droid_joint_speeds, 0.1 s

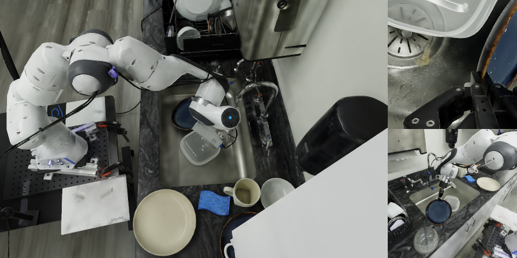R joints 7 44 -16 -96 49 121 -82, 642 30 -52, -5 50 -86, -67 63 40, 7. Camera 464 -521 974, 8 44 -89, 98 -20 -1

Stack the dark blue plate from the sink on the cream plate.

[-0.25, -0.24, -0.03, -0.08, 0.00, -0.30, 0.24, 1.00]
